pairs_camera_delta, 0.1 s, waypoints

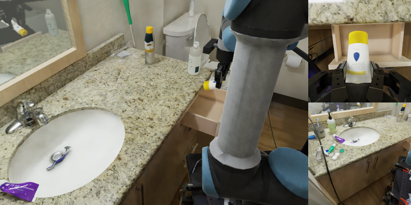R 277 -87 1004, 1 78 63, 53 -54 66, 44. Camera 631, 0 -79 -62

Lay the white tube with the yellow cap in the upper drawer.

position x=+7 y=+8 z=-6 rotation rx=-0.9 ry=-1.7 rz=-0.6 grip=-40
